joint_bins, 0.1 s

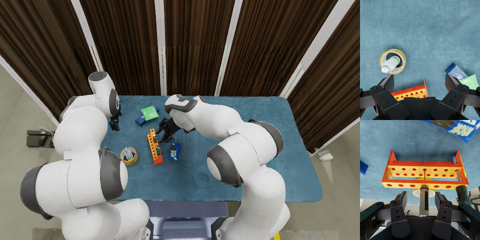R joints 34 18 -6 -124 67 129 5, 447 132 141, -19 67 -71, -95 -30 -3, 48. L joints 21 -7 -11 -135 -2 128 -126, 479 335 232, 0 0 -100, 100 5 0, 85. Camera -91 20 1133, 55 0 -84, 1 -100 1

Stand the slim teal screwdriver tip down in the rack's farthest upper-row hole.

126 124 126 125 126 126 139 144 128 128 128 128 128 128 128 254
